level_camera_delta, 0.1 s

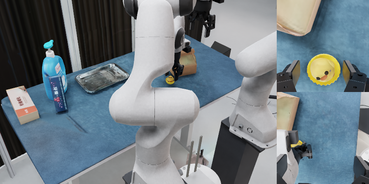R 265 592 1203, 0 100 -2, 56 -2 -83, 85. L 161 851 1242, 0 100 0, 63 0 -78, 55. Camera 890, 0 61 79, 100 0 0

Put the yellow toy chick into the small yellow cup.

L500485498500500500505
